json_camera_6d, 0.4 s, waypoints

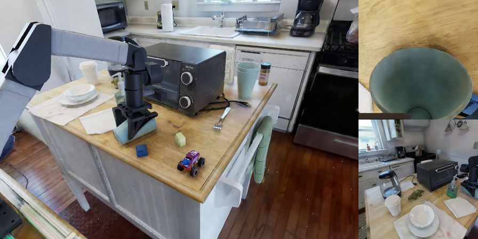R -182 40 666, -6 89 46, 67 37 -64, 74. Camera 423, -5 -84 -54
{"arm": {"position": [-0.182, 0.040, 0.666], "rotation": [0.740, -0.270, 0.616, 0.671, 0.373, -0.641], "gripper": 0.074}}

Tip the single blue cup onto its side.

{"arm": {"position": [-0.182, 0.042, 0.663], "rotation": [0.736, -0.449, 0.507, 0.670, 0.372, -0.642], "gripper": 0.074}}
